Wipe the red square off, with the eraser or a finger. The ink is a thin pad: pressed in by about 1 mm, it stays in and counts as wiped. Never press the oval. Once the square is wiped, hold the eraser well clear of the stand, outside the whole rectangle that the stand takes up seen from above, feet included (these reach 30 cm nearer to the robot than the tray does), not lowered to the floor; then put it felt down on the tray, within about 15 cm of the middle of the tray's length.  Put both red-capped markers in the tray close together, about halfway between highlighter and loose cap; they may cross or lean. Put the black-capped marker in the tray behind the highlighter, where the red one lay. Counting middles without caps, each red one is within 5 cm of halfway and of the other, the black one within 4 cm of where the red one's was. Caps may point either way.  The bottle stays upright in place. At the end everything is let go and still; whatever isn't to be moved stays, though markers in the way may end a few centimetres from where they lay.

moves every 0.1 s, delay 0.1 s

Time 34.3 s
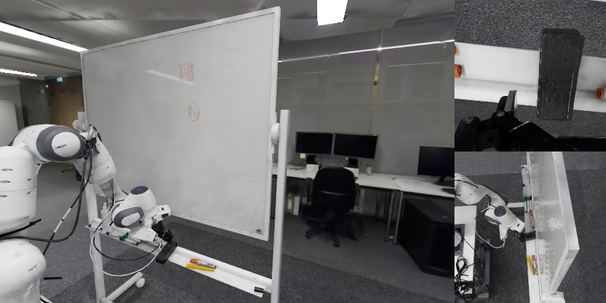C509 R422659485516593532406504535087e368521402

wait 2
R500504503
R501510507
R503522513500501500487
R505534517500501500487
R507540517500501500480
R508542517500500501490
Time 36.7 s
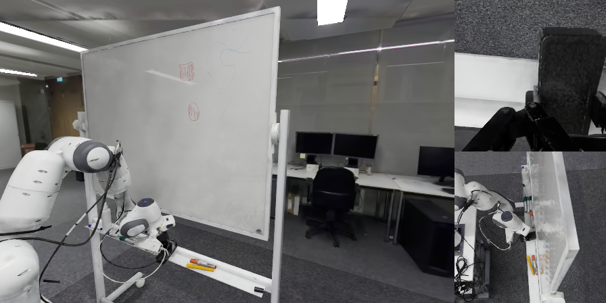C509 R425675493515593533407503536045e379531415

R499500499500500500460
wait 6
R499494497
R498487494
R496476490
R494466486
R489451477
R484441470
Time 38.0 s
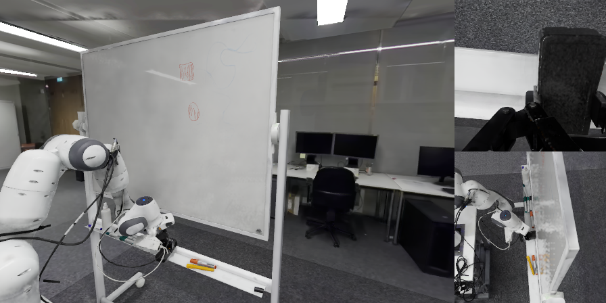C509 R425671492517593533407504536045e377528411

R479424463
R475412458
R478401458499501502490
R483396460499502502490
R490394466499502502490
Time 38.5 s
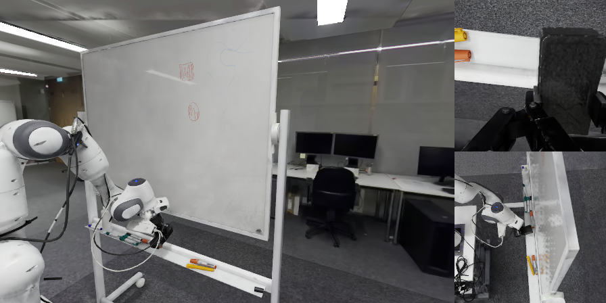C509 R421645483516593533406504534045e362517389

R498394471
R503397476
R507399482498502501490e476507444
R509411486499503501490e485507459
R509423490500503500490
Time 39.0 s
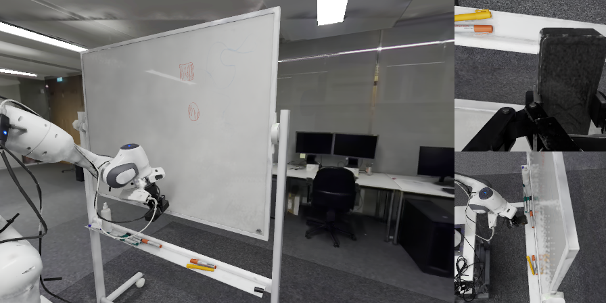C509 R421607476516593534406504534045e346515361

R508430493505503498490
R507431495510503497490
R508420494516503495490
R507410492520503493490
R507401493524502492490
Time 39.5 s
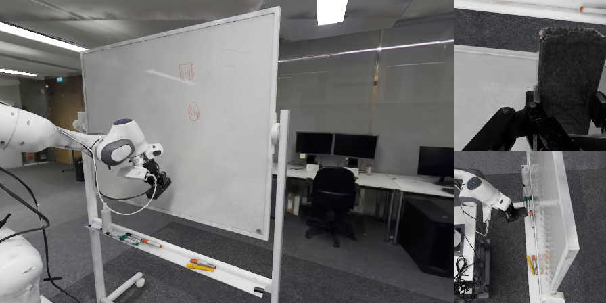C509 R424579476522586545407505536045e340518350

R505398495526501492490
R505398496527501492490
R507399497527500492490
R508400498526500492490
R509401499526500492490
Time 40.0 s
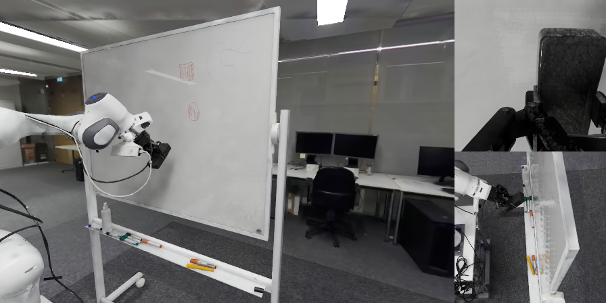C509 R427540474535563570409506540045e335524337

R510401499526500492490
R511401500526499492490
R512401500525499492490
R513401501525499491490
R515400504525499491490
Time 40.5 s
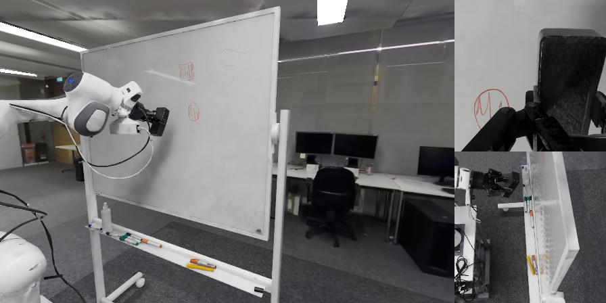C509 R429503473542530585410504543045e337526333

R517401508526500491490
R521411516524500492490
R523421522522500493490
R525436529515499495490
R525446532510499497490
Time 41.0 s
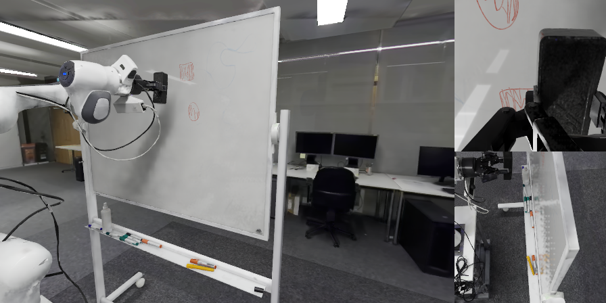C509 R432469473544496589410501545045e346523336

R528452539505500498490
R530453545503500499490
R528462543
R525471540
R518482529
